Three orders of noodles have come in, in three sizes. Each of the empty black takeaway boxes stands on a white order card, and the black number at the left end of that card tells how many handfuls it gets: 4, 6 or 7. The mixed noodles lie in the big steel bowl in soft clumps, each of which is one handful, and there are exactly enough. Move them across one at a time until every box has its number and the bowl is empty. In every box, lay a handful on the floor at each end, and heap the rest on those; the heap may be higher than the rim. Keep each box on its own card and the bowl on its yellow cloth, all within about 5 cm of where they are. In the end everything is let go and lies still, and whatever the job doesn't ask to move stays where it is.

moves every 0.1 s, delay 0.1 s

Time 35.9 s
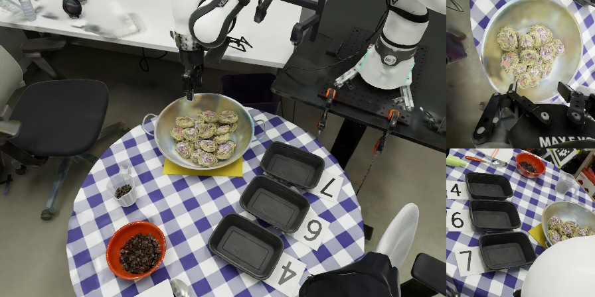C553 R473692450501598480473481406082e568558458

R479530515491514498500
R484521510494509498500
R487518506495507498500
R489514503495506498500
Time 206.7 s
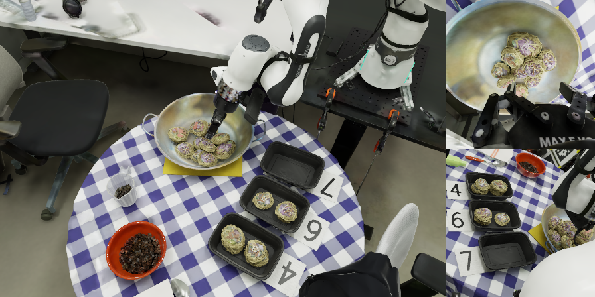C553 R485707427465593495474486405088e570561446

R459514527500494504500
R464514524500495504500
R466514522500495504500
R470514518500496503500
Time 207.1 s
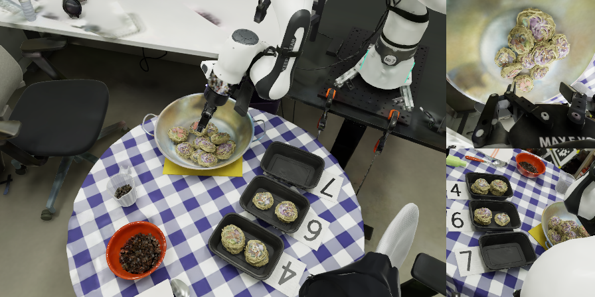C553 R477708434462592494478485404088e566564452

R472514515500496503500
R474513514500496503500
R477512512500496502500
R480512511500497502500
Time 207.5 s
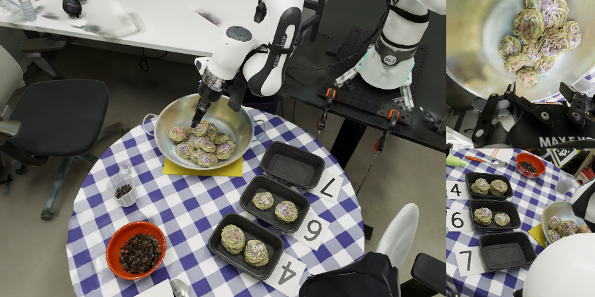C553 R472709438460591492481484403088e563566457

R481512510500497502500
R482512509500497502500
R483512508
R483512509
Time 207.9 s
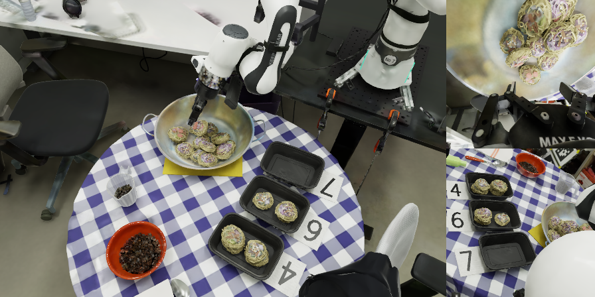C553 R469709441459591491483483403088e561568461

R485511507
R487511505
R490511504
R491511503
